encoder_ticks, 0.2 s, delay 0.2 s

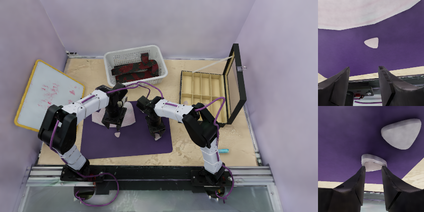R joints 49 117 81 -54 1 31, 210 -39 23, -1 -3 -100, 31 -95 3, 26. L joints -27 96 66 -60 -1 -18, 222 182 76, -2 1 -100, -16 -99 -1, 44. Camera -158 -18 990, 49 -2 -87, 3 -100 4
2611,3381,2970,1429,2064,2402,26,1744,3140,2796,1364,2041,1842,44

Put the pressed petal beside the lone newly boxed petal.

2612,3357,3020,1353,2071,2382,20,1731,3179,2737,1459,2044,1828,44
